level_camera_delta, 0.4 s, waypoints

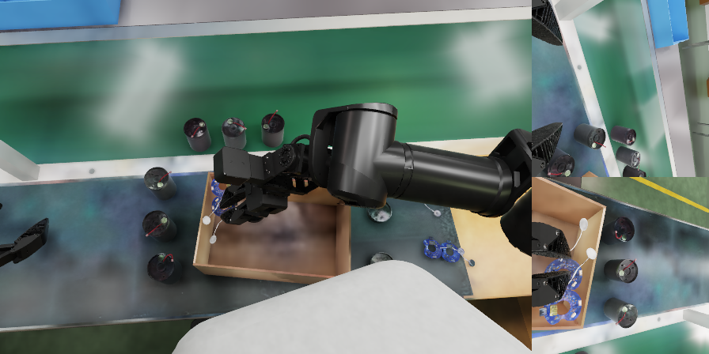R -83 689 206, -60 80 -5, -9 -1 100, 15. L -448 643 194, 21 60 77, 96 2 -28, 92. Camera 861, 0 93 38, 100 0 0

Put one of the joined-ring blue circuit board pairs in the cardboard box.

R498604501499501500494
